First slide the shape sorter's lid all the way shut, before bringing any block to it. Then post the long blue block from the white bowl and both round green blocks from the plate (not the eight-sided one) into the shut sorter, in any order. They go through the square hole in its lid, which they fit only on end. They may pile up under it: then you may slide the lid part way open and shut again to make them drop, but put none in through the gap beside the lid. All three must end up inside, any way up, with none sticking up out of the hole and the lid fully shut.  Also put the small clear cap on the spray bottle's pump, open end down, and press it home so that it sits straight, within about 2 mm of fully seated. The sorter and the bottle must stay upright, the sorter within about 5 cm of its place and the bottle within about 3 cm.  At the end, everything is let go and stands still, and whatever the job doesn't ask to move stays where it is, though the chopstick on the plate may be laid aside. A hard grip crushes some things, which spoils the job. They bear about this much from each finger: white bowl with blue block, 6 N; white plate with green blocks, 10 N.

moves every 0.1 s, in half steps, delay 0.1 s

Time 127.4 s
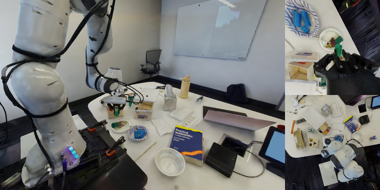C526 R449627433490599508400491498029e446464379

R482440545477628503490
R482442549477626508490
R478446552478626515490
R479452555478624520490
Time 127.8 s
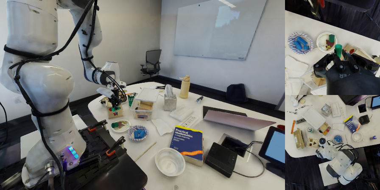C526 R444619439491600500424493565029e431460381

R476456555480622528490
R475458557482620531490
R473462561487616536490
R472464562489614540490
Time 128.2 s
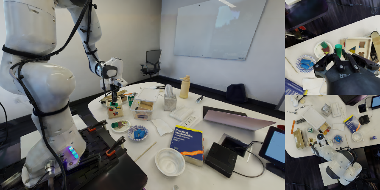C526 R439614448476597501477493597029e429459380

R470468566495610545490
R469472568501606548490
R470476570509602551490
R469480572513600551490
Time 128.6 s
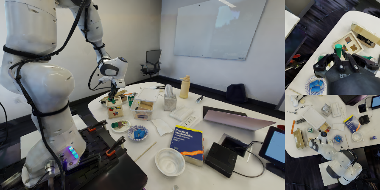C526 R434609458459589520533494594029e430459380

R470484570522590547490
R482490552518562533490
R485492551522560531490
R483492555528558532490
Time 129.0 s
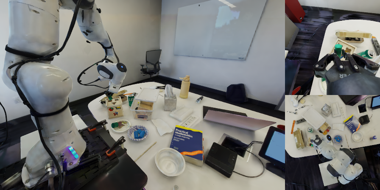C526 R428606467455575548571498571029e433460381

R489494549526550524490
R488496550532554525490
R487518548533552523490e533536535
R486542545534550521490e540554552
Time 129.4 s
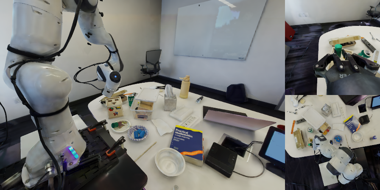C526 R425604477462559571588499547029e435463384

R492566523522534514490
R499578506511520509490
R504560497503510504490
R507536499
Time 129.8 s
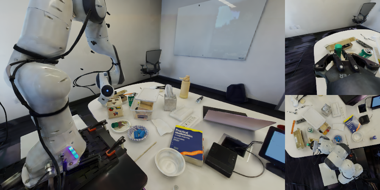C526 R422610481472546584595500532029e439469390

R509514500
R507504499
R505502496
R504504493
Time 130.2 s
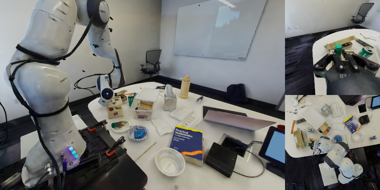C526 R423614482473545585595500530029e441472393

R502504492
R499504493
R497502494
R497502494
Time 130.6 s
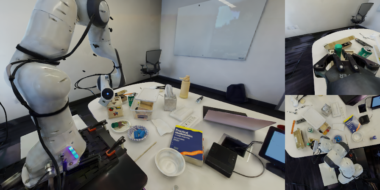C526 R423614482474546585595500530029e441472393

R496502495
R497500496
hold
hold
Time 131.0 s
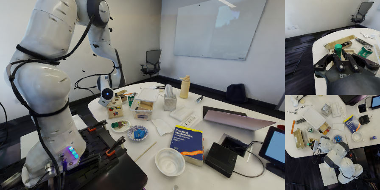C526 R423614481474546585596501529029e441472393

hold
hold
hold
hold
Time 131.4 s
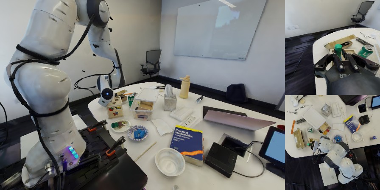C526 R423614481473546584596501530029e441472393

R504498500
R506500501
R506504501
R503508502
R501512503
R499514502
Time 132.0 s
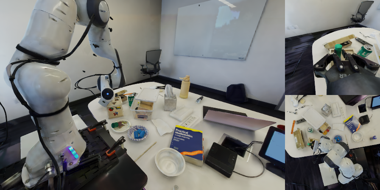C526 R424615481474547585596501529029e441472393

R496514503
R496514503
R496514503
R498512503
R498512503
R498512503
R500508504
R500504504
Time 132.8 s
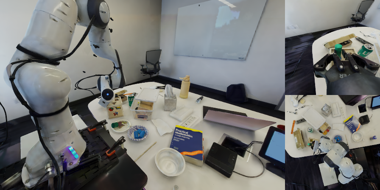C526 R424616481474547584596501529029e441473393

R500500504
hold
hold
hold
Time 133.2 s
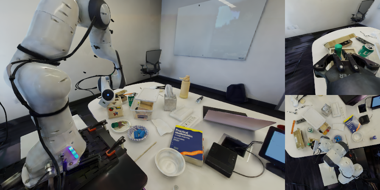C526 R424617481474547584596501529029e441474394

hold
hold
R501502498
R502506501
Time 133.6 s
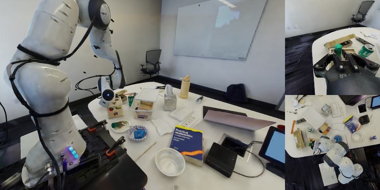C526 R424616481473546584595501530029e441474394

R502510501
R500514500
R501516498
R503516499
R503514499
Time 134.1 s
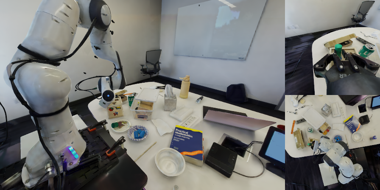C526 R424618481473546584595501530029e442475395

R503510499
R500506500500500500514
R500504500500500500513
R500502500500500500513
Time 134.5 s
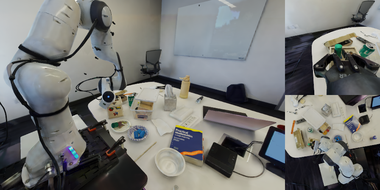C526 R424619481473546585595501530032e442476395

R502502501500500500506
hold
hold
hold
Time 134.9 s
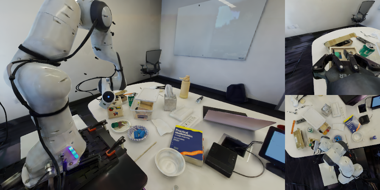C526 R424619481473546585595501530042e442476395

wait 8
R500484496494500499500
R500468491488500498500
R508456493466500490500
R514444496444500485500
R522444505431500480460
R526450515424502476460
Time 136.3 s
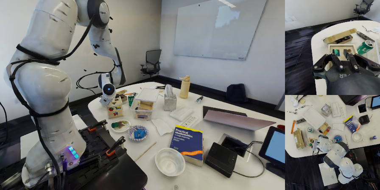C526 R427618479475562574595501531040e440473393

R518478508428502478461
R523488517443506482472
R532508520443510482482
R545532523436512483492
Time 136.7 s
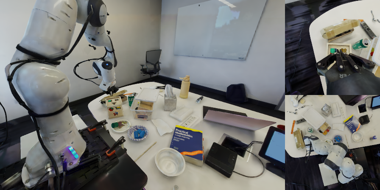C526 R429611480484587547594498535004e439472393

R550552521439516482500e449646625
R533552518449510490500e414614613
R504534521463504493500e397580594
R482504536476498494500e401552571
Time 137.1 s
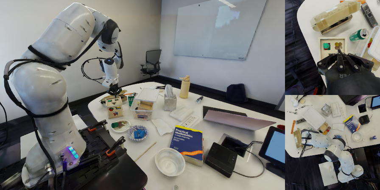C526 R438617479494595530596498528000e448485399

R468480549489494496500e418532548
R466472541494494499500
R472480521
R484490505
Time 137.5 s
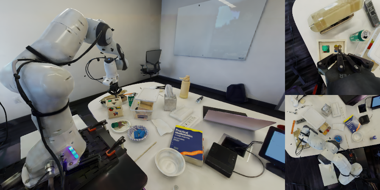C526 R438618483497597522596496529000e437490407

R489496496494500503500
R489496496494502503500
R485496498
R484494500
